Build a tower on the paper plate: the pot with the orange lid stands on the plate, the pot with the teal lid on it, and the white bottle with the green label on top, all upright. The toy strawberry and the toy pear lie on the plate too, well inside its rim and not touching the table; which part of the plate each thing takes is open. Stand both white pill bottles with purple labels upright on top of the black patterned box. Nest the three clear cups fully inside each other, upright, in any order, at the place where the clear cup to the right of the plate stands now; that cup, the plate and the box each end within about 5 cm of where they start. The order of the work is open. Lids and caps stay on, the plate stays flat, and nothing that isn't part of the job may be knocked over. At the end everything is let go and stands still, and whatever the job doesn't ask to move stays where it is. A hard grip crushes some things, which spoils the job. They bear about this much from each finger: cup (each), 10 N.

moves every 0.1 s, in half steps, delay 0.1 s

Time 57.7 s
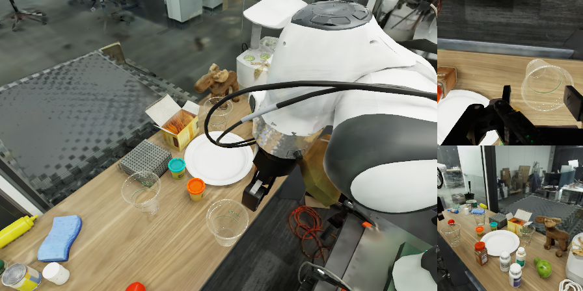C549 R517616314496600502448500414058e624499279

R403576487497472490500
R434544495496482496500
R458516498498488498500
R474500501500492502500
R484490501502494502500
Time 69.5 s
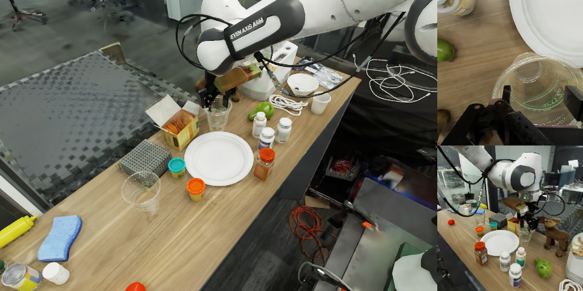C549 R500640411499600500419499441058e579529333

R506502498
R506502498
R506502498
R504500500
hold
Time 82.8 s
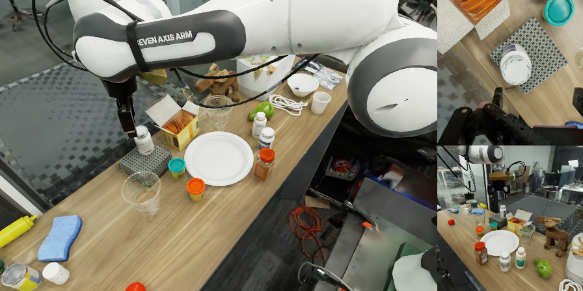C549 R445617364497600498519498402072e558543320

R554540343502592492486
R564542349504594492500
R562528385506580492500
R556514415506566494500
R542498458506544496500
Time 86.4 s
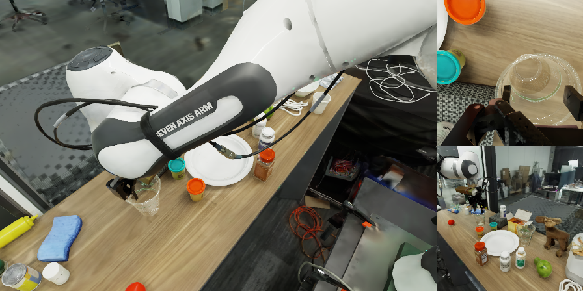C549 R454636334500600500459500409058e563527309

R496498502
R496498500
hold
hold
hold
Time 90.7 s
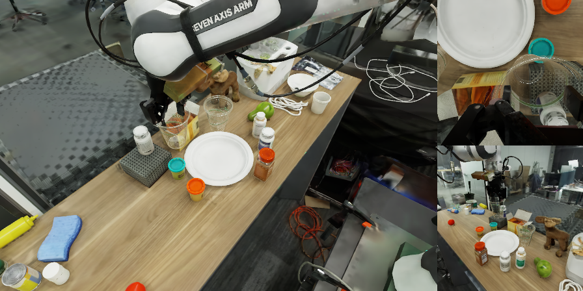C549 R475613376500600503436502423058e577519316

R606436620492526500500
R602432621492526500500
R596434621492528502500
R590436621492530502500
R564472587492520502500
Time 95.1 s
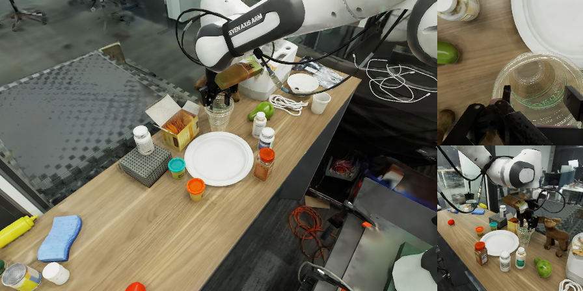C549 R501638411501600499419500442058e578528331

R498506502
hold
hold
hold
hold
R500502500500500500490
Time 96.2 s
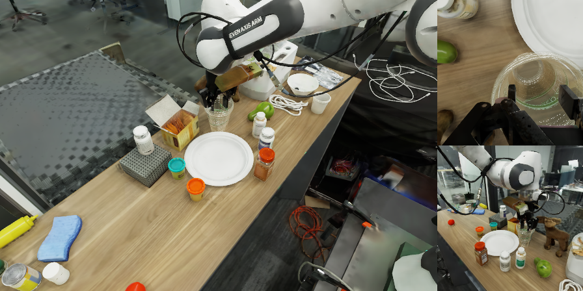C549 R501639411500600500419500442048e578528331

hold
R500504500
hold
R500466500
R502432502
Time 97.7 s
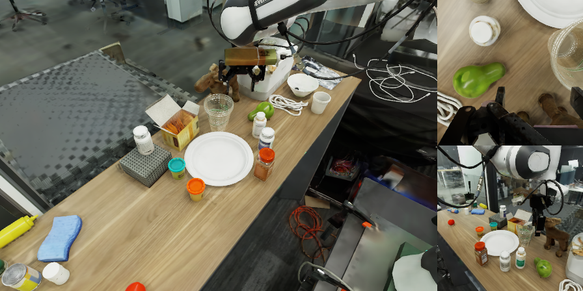C549 R522628422500600499400500509070e586521329

R595500519500602498500
R593500521500600500500
R579502516502598500500
R567504512502596500500
R550528505500570498500
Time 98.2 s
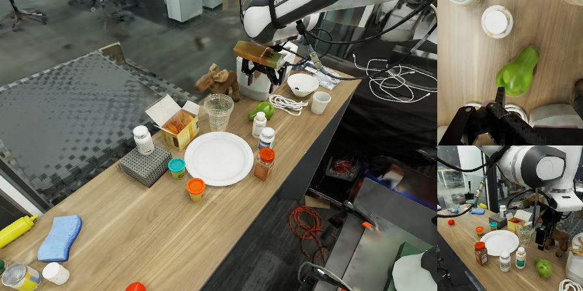C549 R538631428500600499423500564070e588520330

R538550500500544498500
R522542495500522498500
R510528497502514498500
R502510500502510498500
R500496500502508500500
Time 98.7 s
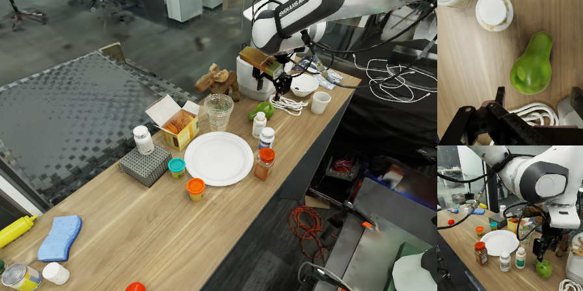C549 R543639428500600499434500575070e588520330

R498492500502508500500
R500492500500508500500
R500492498500506498500
R500492498
R498494496
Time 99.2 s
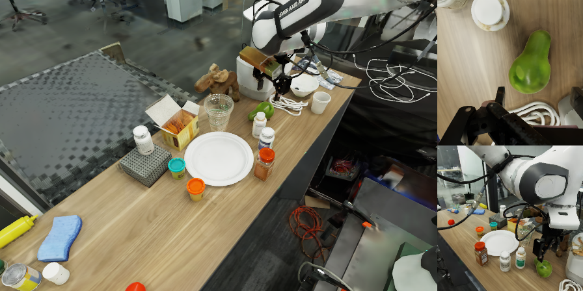C549 R543638428500600500436500577070e588520330

R498494496
R500496496
R502496498
R504498498
R504498498
R502498496
hold
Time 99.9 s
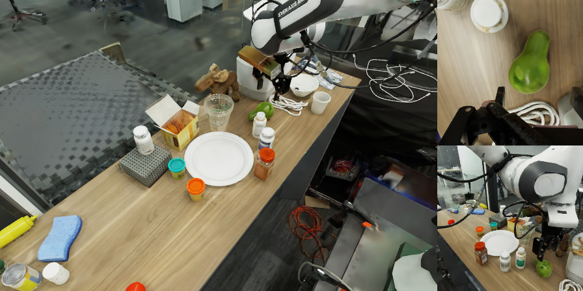C549 R543638428500600500437500578070e588520330

hold
hold
hold
hold
R500524502500488500510
R498548500500478500510
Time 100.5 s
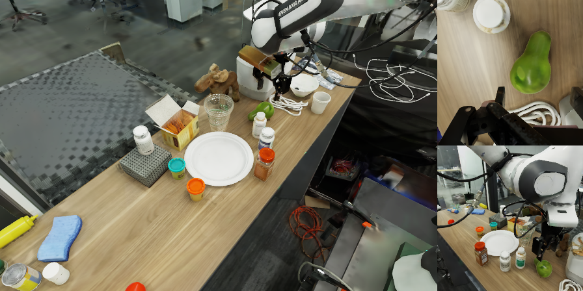C549 R543637428500600500437500577073e587521330

R498570500500468500507
R496588504502464500500
R495594510504472502500
R497592512504482502500
R497574514504488504500
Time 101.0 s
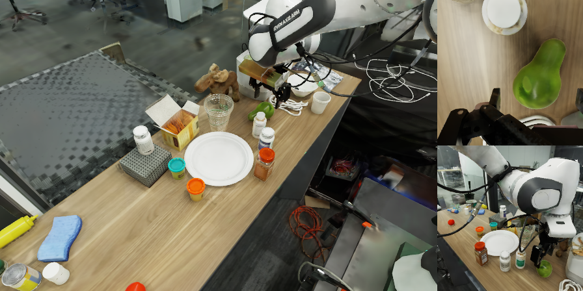C549 R543649426502600498426503567080e586524333

R495558514504492504500
R493536514504494504500
R493522514504496506500
R491514514504496506500
R491512514504496506500
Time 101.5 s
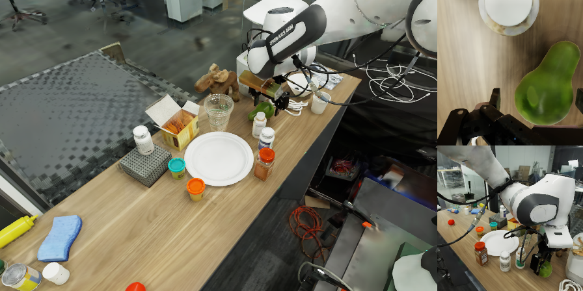C549 R544654426503600498425503566080e584527335

R491512514504496506500
R491512514504496506500
R493514510
R498512506
R498508504
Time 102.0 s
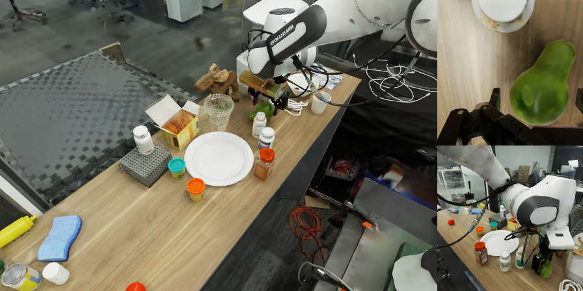C549 R543655428500600500424500565080e584527336

R498504502
hold
hold
hold
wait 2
R500498500500500500460
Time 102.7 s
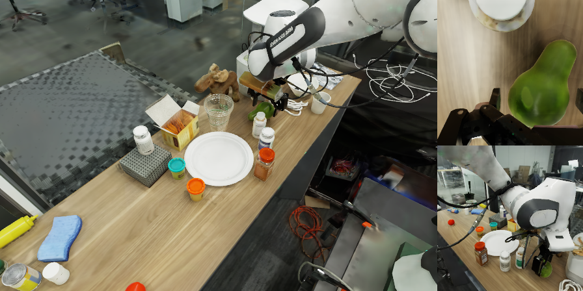C549 R543656428500600500423500564080e584528336

R500498500498500500460
R500498498498500500460
R500498498498500500460
R502500496498500498460
R502500496498500498460
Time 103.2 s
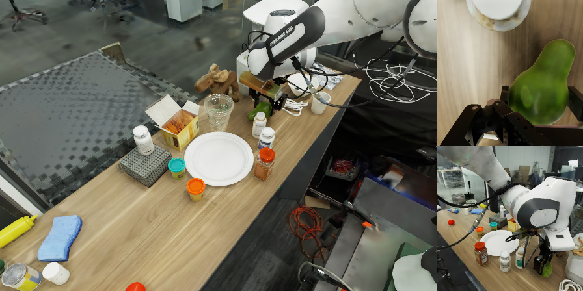C549 R543656428500600500424499564062e585527336

R502470496498500498460
R502440496
R500388494
R500344492
R485320471
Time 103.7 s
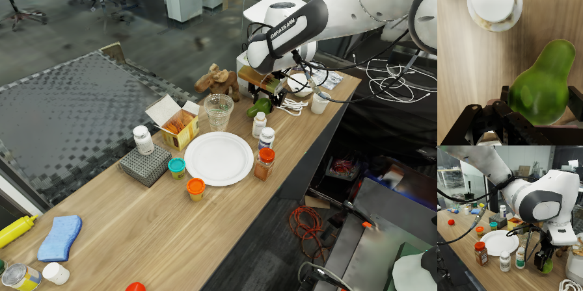C549 R541646429499600499423500564062e586524333

R470316452
R442346421502482496490
R419378400502460494490
R402418383502450494490
R392448374502446494490
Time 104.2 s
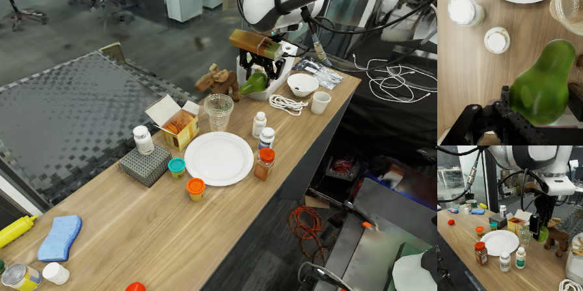C549 R527618417498600499414499551062e590514323

R392466372502448494490
R396472372502448494490
R402492379502444494490
R406512385502440496490
R428554412504456496490
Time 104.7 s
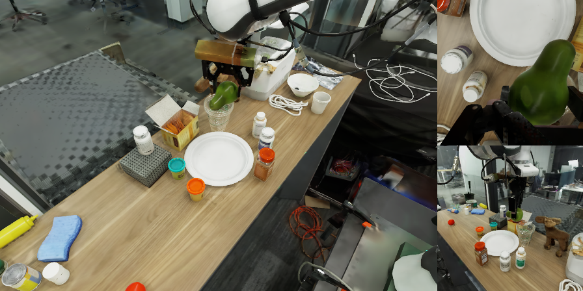C549 R502614394498600498402499518062e586513316

R449592437504474496490
R475630471506488496490
R490650493506494496490
R502658504506498498490
R504656508506498498490
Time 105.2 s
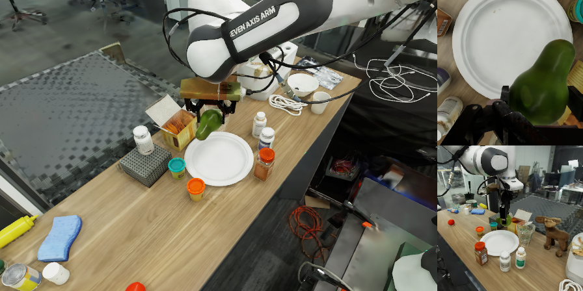C549 R496634385500600497400501507062e580517317

R502630506506498500490
R502608506
R500564504
R500530504
R498506502
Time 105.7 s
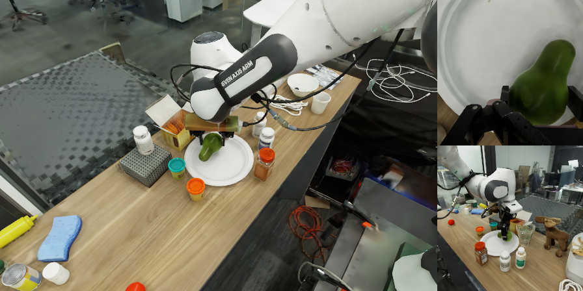C549 R496654385502600498400502507062e573525321

R498494502
R500494500
R504496498
R506502496
R506510496
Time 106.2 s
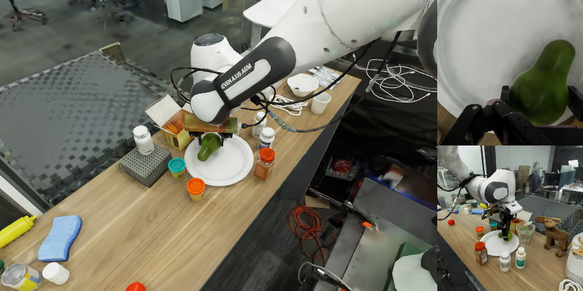C549 R495654386500600500400500506062e573525322

R506514496
R506518498
R504514498
R504512500
R502510502
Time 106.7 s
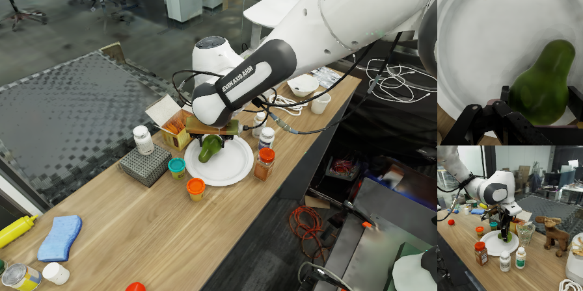C549 R496655385500600500400500506062e573525322

R502508502
R502508502
R500508502
R500508502
R500508502
R500508502
R500508502
R500508502
R500506502
R500506502
R500506502
R500506502
R500506502
R500506502
R500506502500500500514
R500506502500500500510
R500506502500500500510
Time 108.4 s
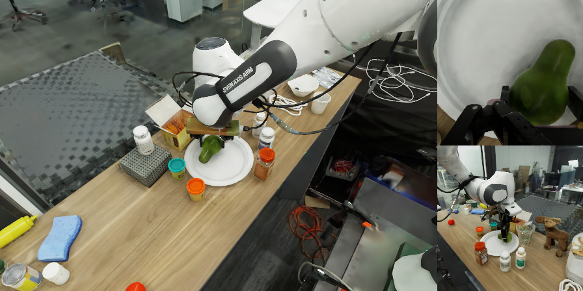C549 R496656385500600500400500506068e573526322

hold
R498458500
R498418500
R524382501
R554358497498498498500
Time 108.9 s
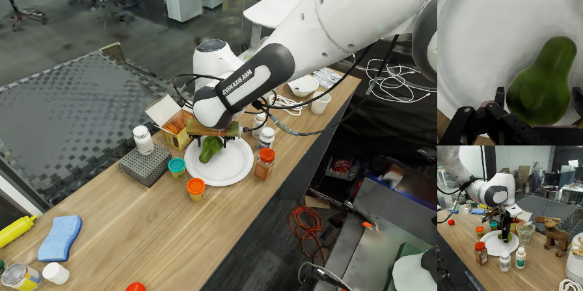C549 R495654387499600501400499506072e574524322

R592370495496472496500
R621392490496448496500
R655424486496432496511
R675446481496426496511
R680458475496426498508
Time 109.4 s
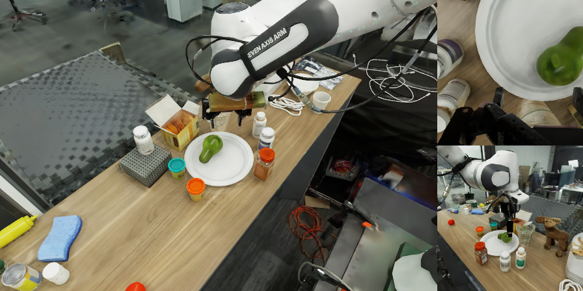C549 R513638391500600501403501478082e587514318

R674460475498426500500
R642462473500440502500
R612464474500452502500
R568470471500470502500
R535476474500482502500
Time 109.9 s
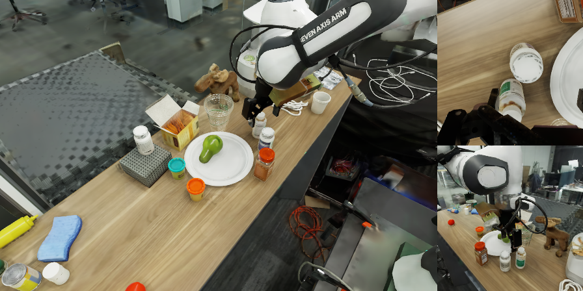C549 R538634391502600499416501445082e599506314

R515482477502490502500
R509486482502494502500
R507486484
R507484486
R507484488
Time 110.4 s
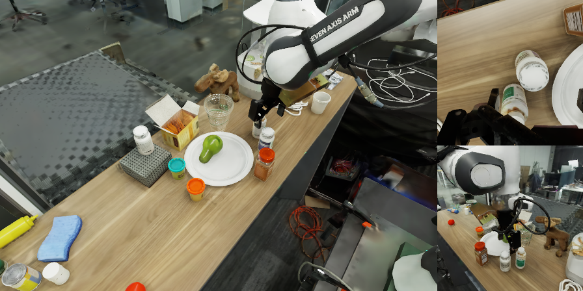C549 R539634390501600500419501442082e602505312

R505486490
R502492494
R500498496
hold
R496504502
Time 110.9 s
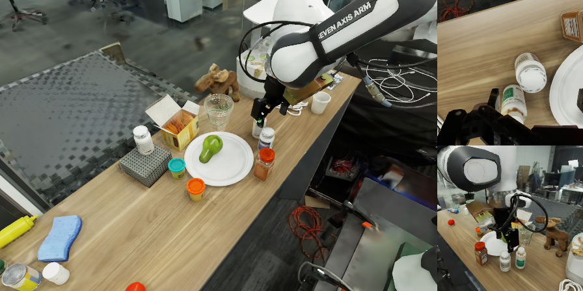C549 R540631388501600500419501441082e604504310

R496504502
R496504504
R498504504
R498504504
R498504504
R498504504
R498504504
R498502504
R498500504
R498500504
R498544504
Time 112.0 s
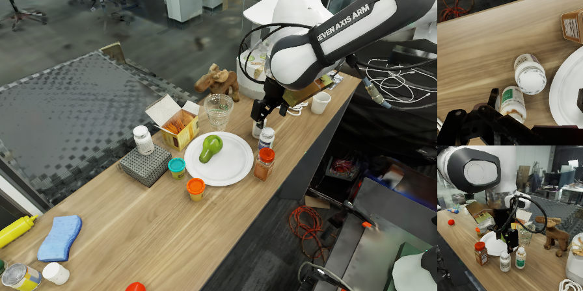C549 R540632388501600500419501441082e602505311

R498590504
R500608502
R502610496
R502580496
R502550496
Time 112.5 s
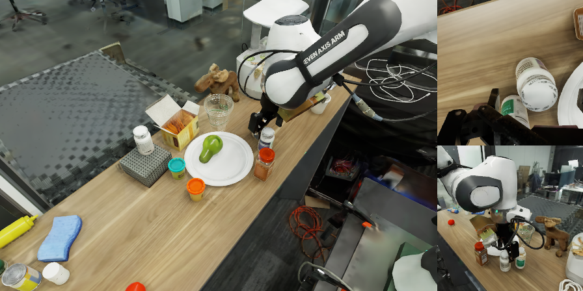C549 R539648389501600500419501441082e597508316

R500520496
hold
R500494498
R500494496
R500494496
R500494496
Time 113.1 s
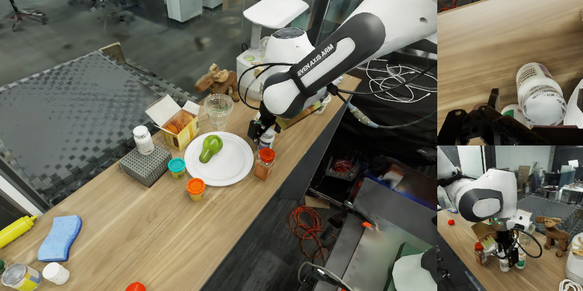C549 R539651389501600500419501442082e595510319

R502494498
R502494498
R502494498
R502496496
R504498496
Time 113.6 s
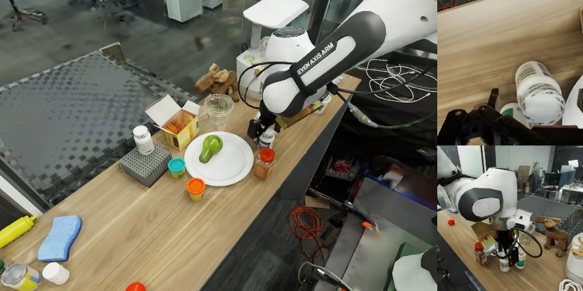C549 R539650389500600500419501441082e595510319

R504500496
R504502494
R504502494
R504500496
R502500496
hold
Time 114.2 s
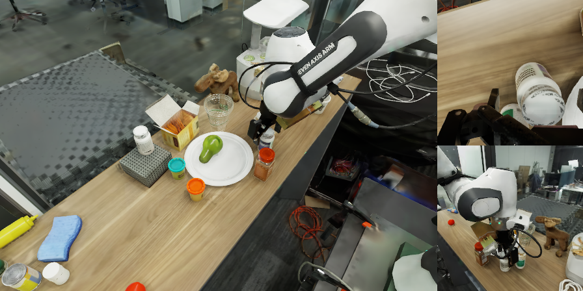C549 R539651388501600500419501441082e595510318

hold
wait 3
R500500500500500500460
R500500500500500500460
R500500500500500500460
R500500500500500500460
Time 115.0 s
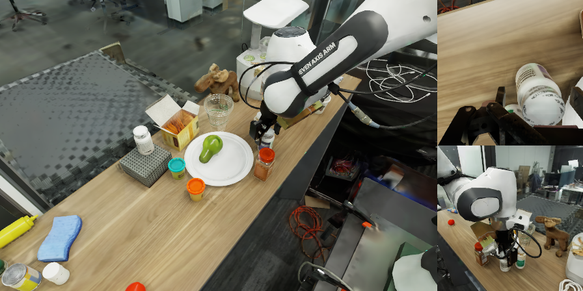C549 R540650388501600500419501441061e595510318

R500500500500500500460
R500498500500500500460
R500470500500500500460
R500442500500500500460
R500390498498500500460
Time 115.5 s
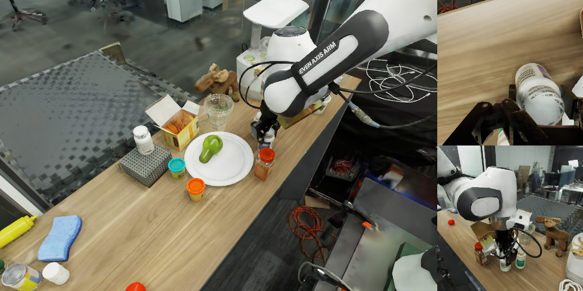C549 R539649388500600500419500441047e597508316

R500350498
R484324495
R470314492
R435332483
R405354473
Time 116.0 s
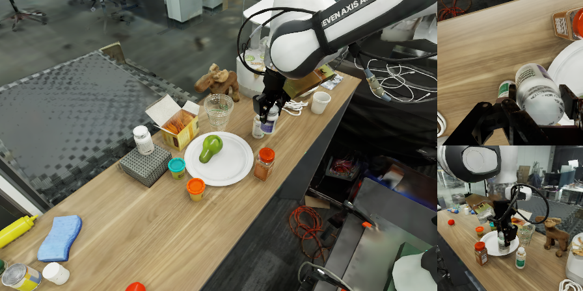C549 R537619387499600499420499440047e605503307

R368394465
R344426460500506496490
R330452461500506496490
R323468467500508494490
R319474473500508494490
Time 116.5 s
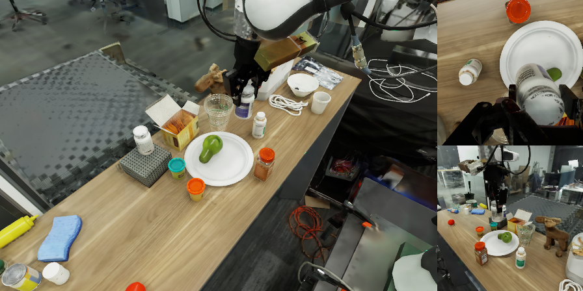C549 R512601376497600500421498439047e602503303

R317476477500508494490
R317476479500508494490
R317476479502508492490
R315476478502508492490
R311478478502508492490
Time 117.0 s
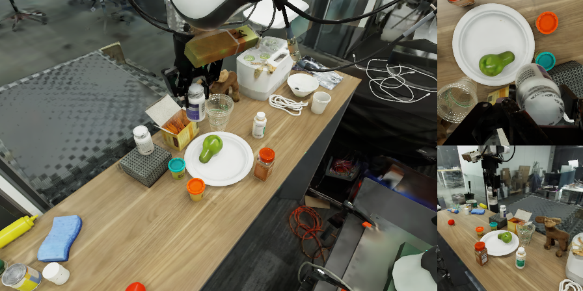C549 R481594366498600498421497439047e587510309

R315504478502508494490
R319528481504508494490
R350578490504508494490
R378616500504508494490
R417648510504508494490
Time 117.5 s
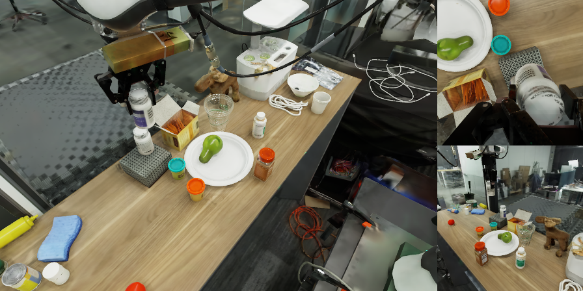C549 R454597358498600498421497438047e568525313

R447658515504510494490
R465660518506508498490
R473656517508508500490
R483636513508508500490
R491618512508508498490
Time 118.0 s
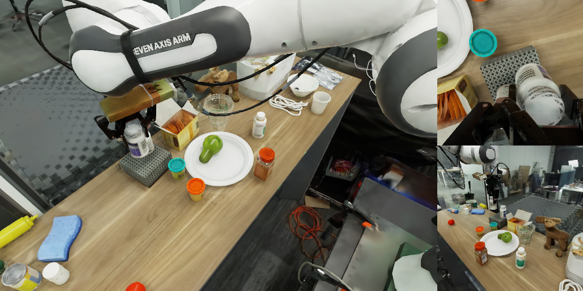C549 R448624359500600496421497439047e559537316

R495578512508508498490
R495546514508508498490
R497524514508506498490
R497516512510506499490
R497516512510506499490
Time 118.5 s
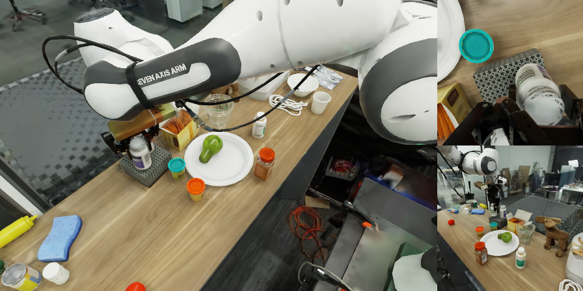C549 R448632359500600496420498439047e558540317

R497516512508506498490
R498522508506506498490
R498526504506504498490
R496528502
R498526500
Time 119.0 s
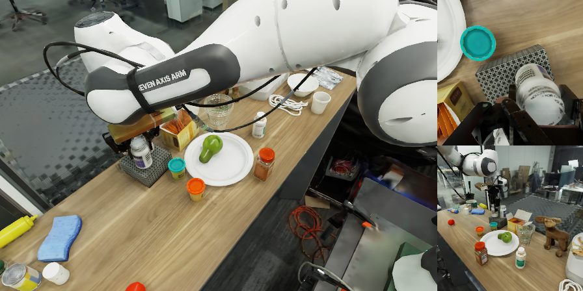C549 R448634360500600499419500441047e557541317

R498520500
R498512502
R498508502
R498506502
R498506502
R498506502
R498506502
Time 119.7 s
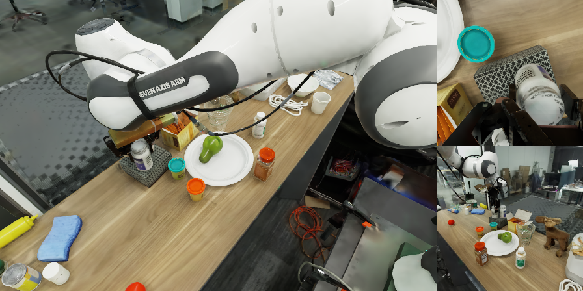C549 R448636360500600500419500442047e557542317

R498506500
R498506502
R498506502
R498506502
R498506502
R498506502
R498506502500500502528
